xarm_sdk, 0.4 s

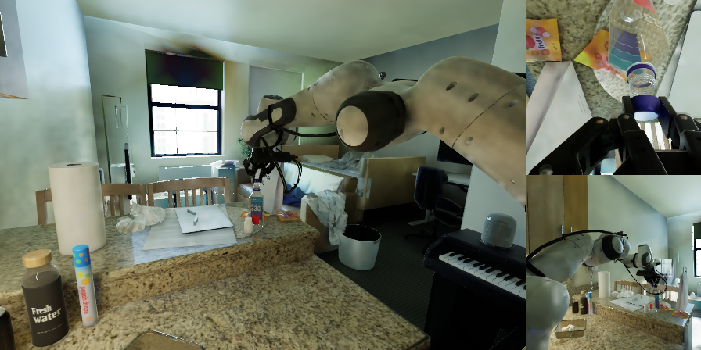R 887 -13 320, 42 -7 -90, 16 99 -1, 29. Camera -4 465 539, 85 -49 -19, -49 -87 3
arm.set_servo_cartesian([887.3, -13.4, 319.7, -179.7, 25.5, 171.1])
arm.set_gripper_position(280)

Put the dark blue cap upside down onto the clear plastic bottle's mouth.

arm.set_servo_cartesian([883.2, -13.7, 310.2, -179.9, 25.5, 171.0])
arm.set_gripper_position(0)
